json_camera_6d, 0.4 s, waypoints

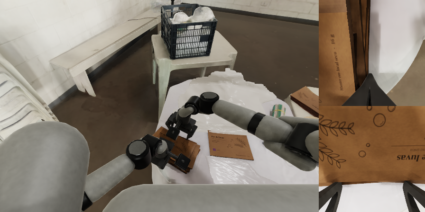R 92 128 724, -7 76 65, -85 -38 36, 81. L 20 223 644, 16 65 74, -51 70 -50, 0. Base. Camera 630, -1 -70 -72
{"right": {"position": [0.092, 0.128, 0.724], "rotation": [-0.519, 0.526, -0.674, -0.852, -0.385, 0.356], "gripper": 0.081}, "left": {"position": [0.020, 0.223, 0.644], "rotation": [0.844, 0.300, -0.445, -0.512, 0.701, -0.497], "gripper": 0.000}, "base": [0.000, 0.000, 0.000]}

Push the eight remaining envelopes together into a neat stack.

{"right": {"position": [0.092, 0.139, 0.721], "rotation": [-0.519, 0.510, -0.687, -0.852, -0.378, 0.363], "gripper": 0.081}, "left": {"position": [0.020, 0.223, 0.644], "rotation": [0.844, 0.300, -0.445, -0.511, 0.701, -0.497], "gripper": 0.000}, "base": [0.000, 0.000, 0.000]}
